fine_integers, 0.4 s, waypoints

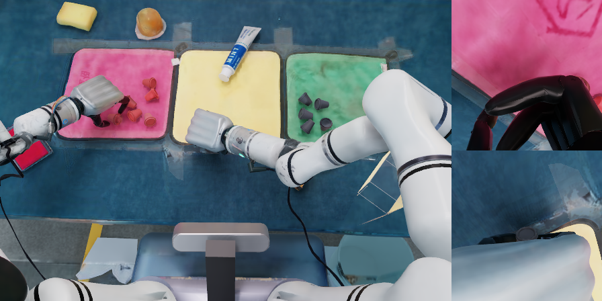R 384 40 35, -1 0 -100, 43 91 -1, 28, tips -9 95 123, -22 119 148, -26 80 93, -40 82 78, -56 82 70. L 468 292 21, -13 -16 -98, 77 -64 0, 34, tips 12 95 124, 31 123 145, 28 79 83, 42 83 73, 66 79 80. Camera -3 -16 874, 41 2 -91, 2 -100 -2
38383,4024,3547,-6816,-30548,88,2777,-920,9539,12286,-2198,11929,14751,-2604,7998,9347,-3963,8208,7828,-5592,8239,6985,46777,29171,2140,27533,12845,-2843,3446,1215,9462,12417,3122,12340,14533,2775,7885,8339,4213,8305,7284,6597,7863,7967

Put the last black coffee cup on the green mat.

39448,543,6047,-8150,-30331,21,1335,-939,9494,12370,-2198,11967,14763,-2604,7998,9346,-3964,8208,7829,-5592,8239,6984,46758,30171,8140,27533,12809,-2841,4652,1215,9462,12417,3122,12340,14533,2775,7885,8339,4213,8305,7283,6597,7863,7967
